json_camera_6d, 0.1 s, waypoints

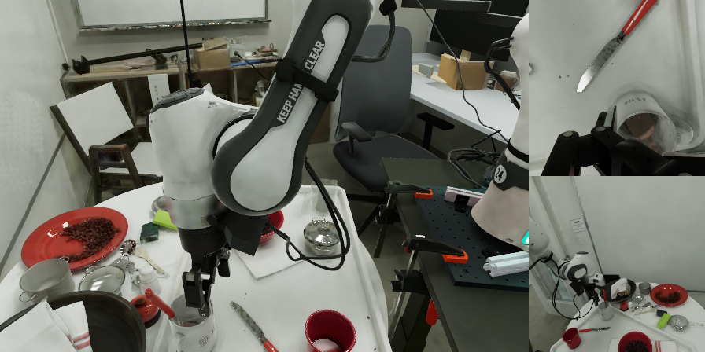R -82 203 575, 8 89 45, -22 45 -86, 83. Camera 638, 0 -85 -52
{"arm": {"position": [-0.082, 0.203, 0.575], "rotation": [0.972, 0.028, -0.232, -0.220, 0.452, -0.865], "gripper": 0.083}}

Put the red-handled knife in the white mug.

{"arm": {"position": [-0.061, 0.214, 0.577], "rotation": [0.919, 0.056, -0.390, -0.377, 0.414, -0.829], "gripper": 0.083}}
